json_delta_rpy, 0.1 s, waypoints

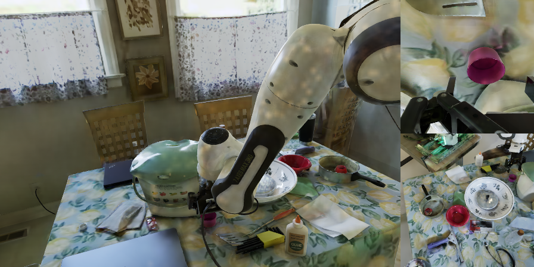R 629 39 76, 30 -21 -93, 58 82 0, 84. Camera 160 554 629, 64 -68 -37, -75 -66 -7

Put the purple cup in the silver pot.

{"arm": {"position": {"x": 1.8, "y": -2.8, "z": -10.6}, "rotation": {"roll": -0.4, "pitch": 0.2, "yaw": -1.1}}}
